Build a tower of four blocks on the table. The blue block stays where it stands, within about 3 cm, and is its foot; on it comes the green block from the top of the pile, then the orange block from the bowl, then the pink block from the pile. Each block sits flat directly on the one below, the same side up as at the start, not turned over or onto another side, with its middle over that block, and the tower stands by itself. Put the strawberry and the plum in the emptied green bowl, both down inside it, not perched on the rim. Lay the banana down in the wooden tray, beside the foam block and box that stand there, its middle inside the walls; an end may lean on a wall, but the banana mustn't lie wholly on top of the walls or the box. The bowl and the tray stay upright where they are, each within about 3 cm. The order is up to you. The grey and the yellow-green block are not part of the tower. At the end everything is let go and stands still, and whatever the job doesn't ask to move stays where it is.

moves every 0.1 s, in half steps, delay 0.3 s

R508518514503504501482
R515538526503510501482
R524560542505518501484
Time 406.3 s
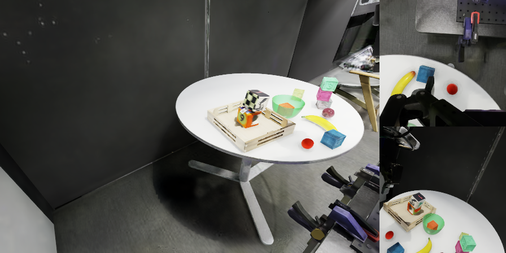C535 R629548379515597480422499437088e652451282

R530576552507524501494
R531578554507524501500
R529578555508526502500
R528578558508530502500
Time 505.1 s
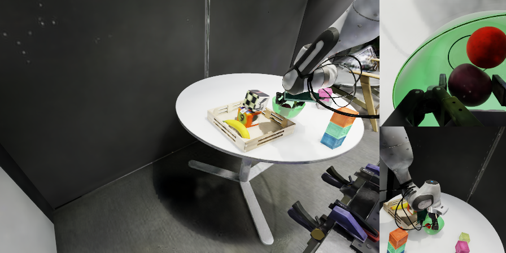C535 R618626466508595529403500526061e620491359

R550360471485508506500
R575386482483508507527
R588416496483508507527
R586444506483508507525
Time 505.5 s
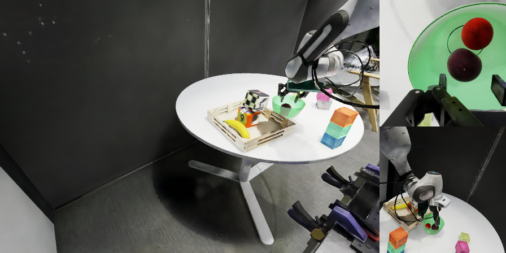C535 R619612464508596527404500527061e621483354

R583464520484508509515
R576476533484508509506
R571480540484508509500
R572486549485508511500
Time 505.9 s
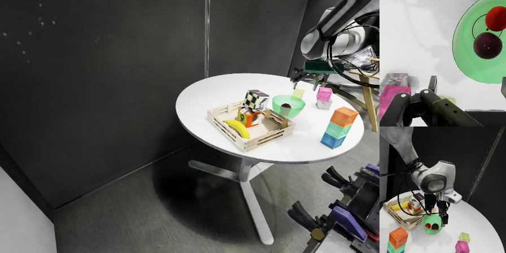C535 R633598463508598520405501531085e628475349

R573494555487508510500
R575500559487508510500
R576506560487508510500
R571508561489506509500
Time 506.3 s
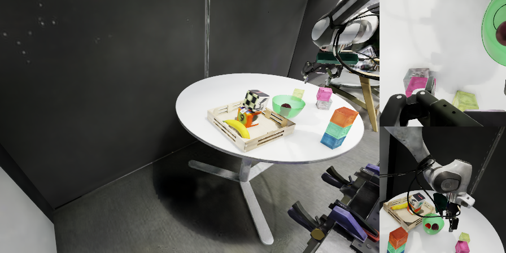C535 R646594465506599512406502535088e633476351

R560510558489506509500
R549512553492504509500
R526512545495502507500
R518518540497502506500
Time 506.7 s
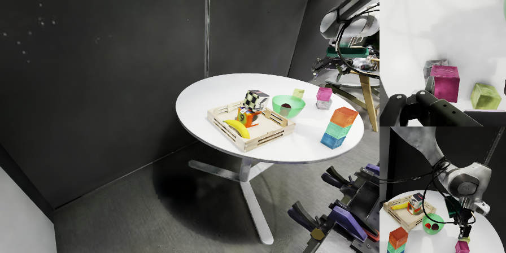C535 R660592470505600505408502539088e638482356

R511520535497502506500
R511522531498502508500
R510520529498502508500
R511518528498502508500
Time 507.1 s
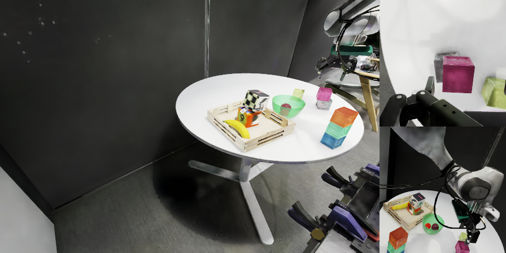C535 R666593474504600502409503541088e641488360

R510518526498502508500
R508516526498502508500
R508518526498500508500
R504514523499500507500
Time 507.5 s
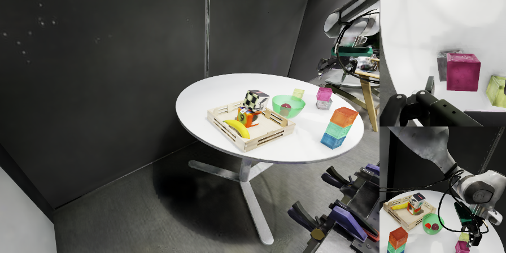C535 R669595475504600500409503541088e643492363

R498512522499500507500
R495510519499500507500
R493506516499500507500
R493506516501500506500
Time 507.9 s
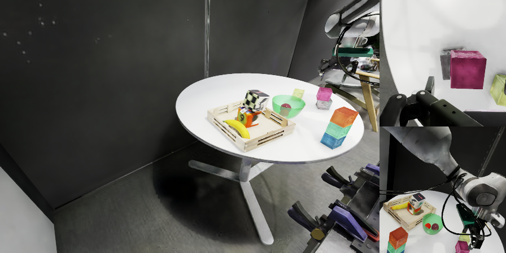C535 R671596476503600499409503542088e644494364

R492506514502500508500
R495506512501500506500
R498504508
R499502507
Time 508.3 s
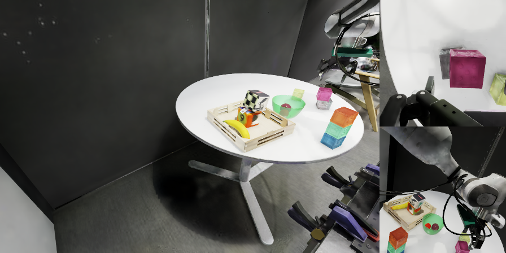C535 R671597477502600499409503542088e645496365

R498500504
hold
hold
hold
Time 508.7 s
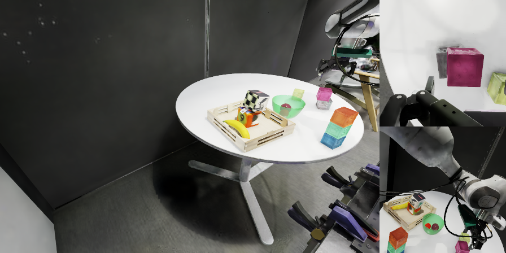C535 R671597478500600499409500542088e646497365

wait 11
R502498496
R502500496
R502516496
R502532496
R503550498
R502558503
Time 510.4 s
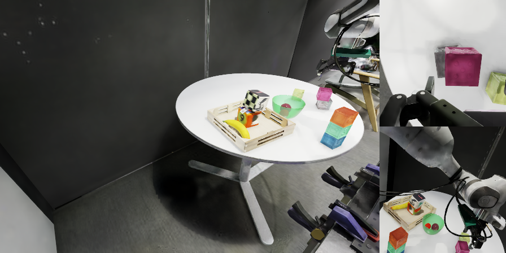C535 R670598479500600500409500541088e646498366

R503560510
R502552515
R501546518
R500538521507500501500
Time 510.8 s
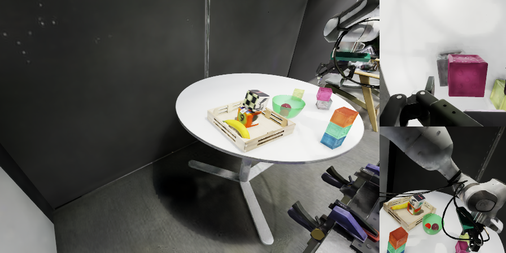C535 R670602476500600497409501542088e646499366

R500532521507500501500
R500530521507500501500
R499530519507500501500
R499532519507500501500
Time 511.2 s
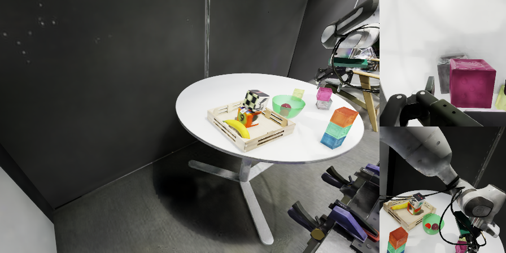C535 R670608476500600497409502542088e646501367

R499530519
R499524519
R499518519
R499514519
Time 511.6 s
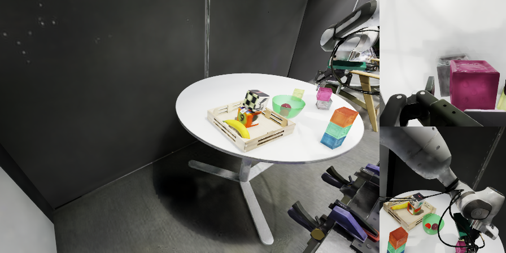C535 R671611476500600497409502542088e645503368

R499512519
R499512519
R497512515
R498508513
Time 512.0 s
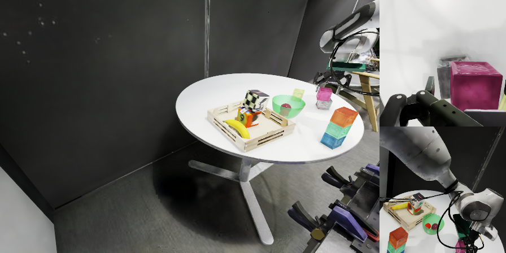C535 R671612476500600497409501542088e645503368

R498504508
R499500507
R501498506
R502498503
